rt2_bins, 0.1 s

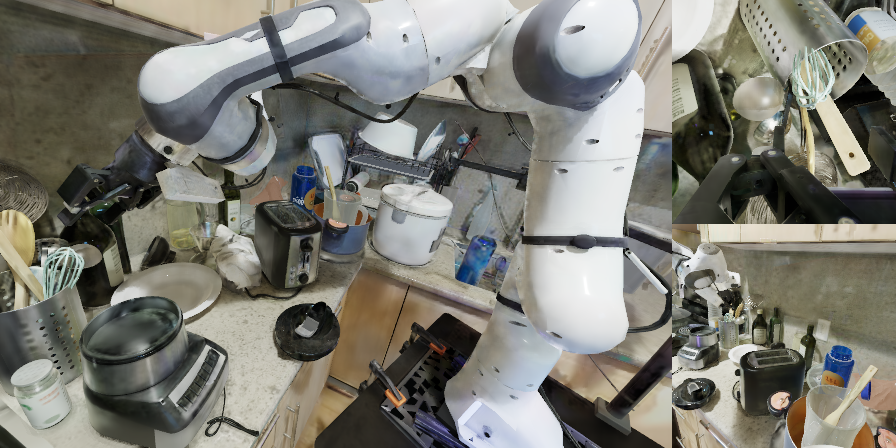R 567 497 288, 30 60 -75, -54 75 38, 64. Camera 31 523 523, 59 -69 -42, -70 -69 16

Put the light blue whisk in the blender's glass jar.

0 128 128 128 128 128 128 69
